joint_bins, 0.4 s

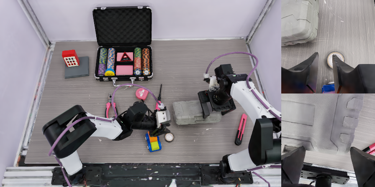R joints 4 85 59 -56 -5 -7, 241 -273 90, 13 10 -99, 22 -97 -7, 79. L joints -54 99 36 38 29 13, 186 -77 71, 7 -93 -37, -100 -8 1, 26. Camera -156 19 971, 49 2 -87, 0 -100 -2

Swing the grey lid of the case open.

128 171 178 86 128 128 184 128 128 129 127 128 128 72
